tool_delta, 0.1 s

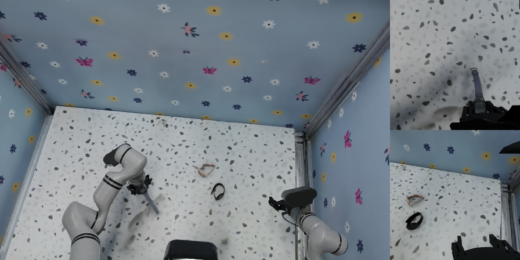R 334 1166 279, -14 82 55, 98 1 22, 62. L -178 1205 322, -1 100 -1, 79 1 61, 32. Camera 1305, 2 90 43, 100 -2 0

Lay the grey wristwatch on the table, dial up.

L485505498499500519488
